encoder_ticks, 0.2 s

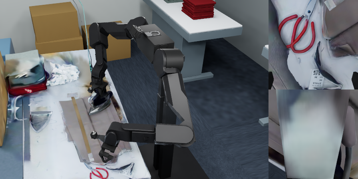R joints -61 55 113 -118 -68 -32 56, 376 -249 102, 0 -3 -100, 66 -75 2, 26. L joints 10 -49 -23 102 49 -10 -76, 469 309 136, 19 -14 -97, -57 -82 1, 99. Torso joints 15. Base. Camera 687 1313 1219, -28 -78 -56, -94 33 0
1352,2674,3335,707,1280,1689,2688,26,2157,1491,1786,3213,2605,1931,1178,99,15,0,0,2048

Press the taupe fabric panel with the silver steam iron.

1350,2670,3332,695,1280,1697,2685,0,2157,1491,1786,3213,2605,1931,1178,99,15,0,0,2048
